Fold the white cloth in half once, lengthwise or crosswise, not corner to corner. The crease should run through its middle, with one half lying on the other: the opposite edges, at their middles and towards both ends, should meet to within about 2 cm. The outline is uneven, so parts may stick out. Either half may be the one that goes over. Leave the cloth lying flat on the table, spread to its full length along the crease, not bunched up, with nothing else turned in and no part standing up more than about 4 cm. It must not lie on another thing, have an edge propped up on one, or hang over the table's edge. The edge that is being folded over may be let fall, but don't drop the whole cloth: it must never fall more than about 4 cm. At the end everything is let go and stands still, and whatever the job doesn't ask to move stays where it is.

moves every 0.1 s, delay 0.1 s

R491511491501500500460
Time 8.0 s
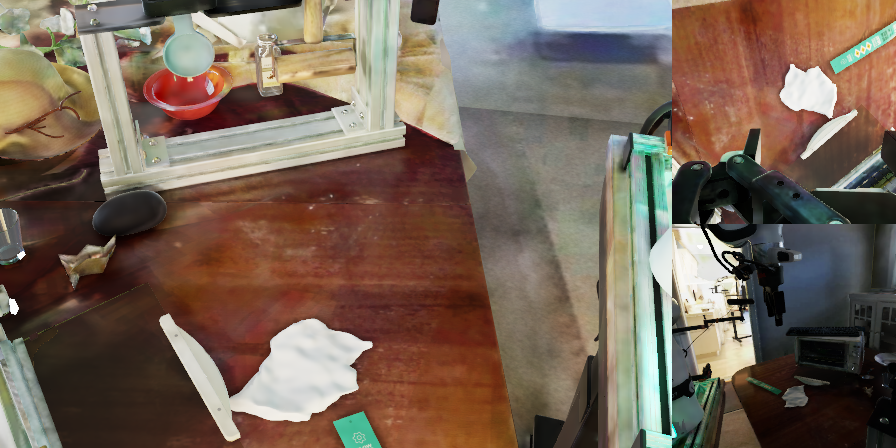C541 R518571394493599485481484403087e636479371

R482521482502501499460
R468539467503502498460
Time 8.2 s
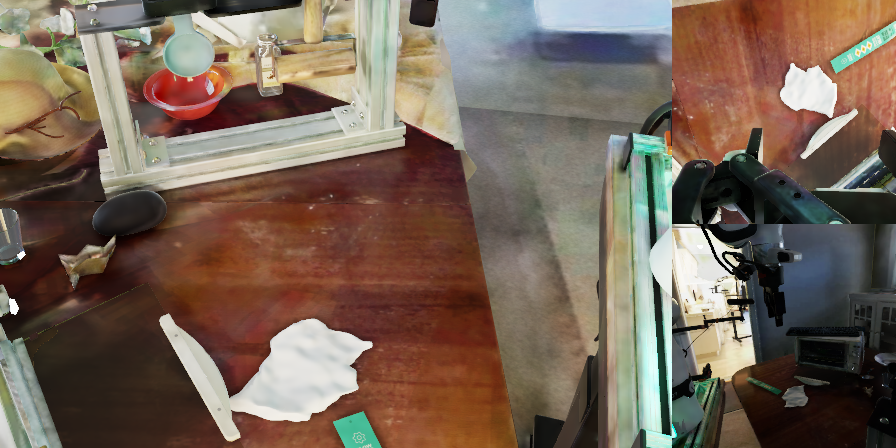C541 R517572393492599485481484403080e635479372

R458553456503503497460
R453563451503503496462
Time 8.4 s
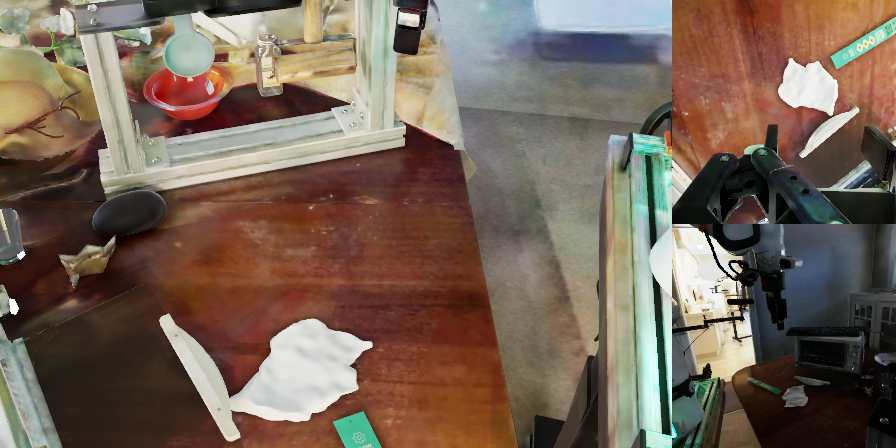C541 R513577389492599487481486403060e630477372

R451569451503504496472
R451572453503504496482
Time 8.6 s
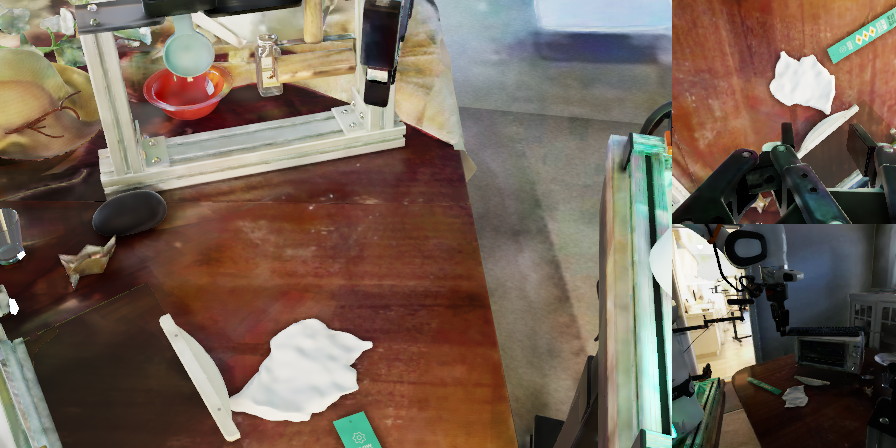C541 R506586382493599490480489403040e620473374

R451573455503505495492
R452575457503505495500
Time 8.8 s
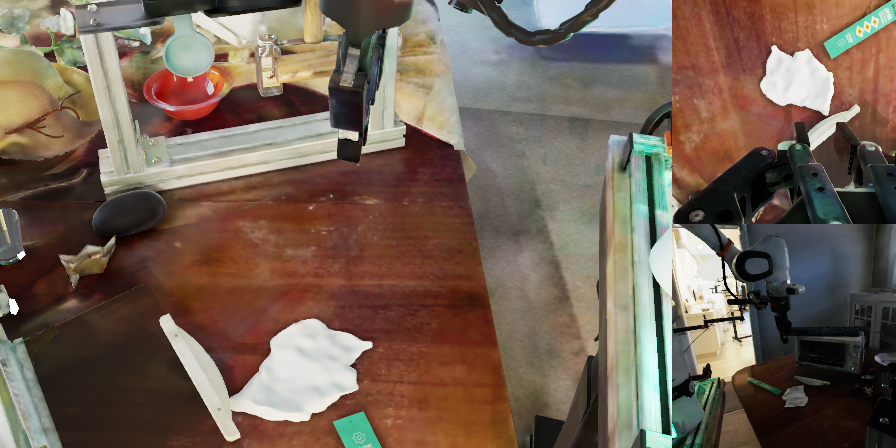C541 R500596376494600493479492403026e606471374

R452578460503504495500
R455583464503504496500
